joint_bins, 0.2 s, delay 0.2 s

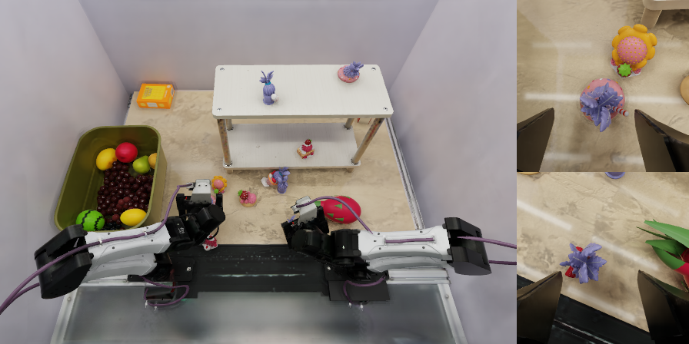R joints 82 50 18 -22 44 41, 128 -131 62, 75 31 -59, 42 -91 5, 83. L joints -61 57 16 -9 -53 -41, 204 186 65, 88 6 -47, 3 -100 -6, 86. Camera -167 9 954, 49 -1 -87, -1 -100 1

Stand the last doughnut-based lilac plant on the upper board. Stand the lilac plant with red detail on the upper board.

124 133 124 139 125 124 249 131 135 127 138 130 130 255
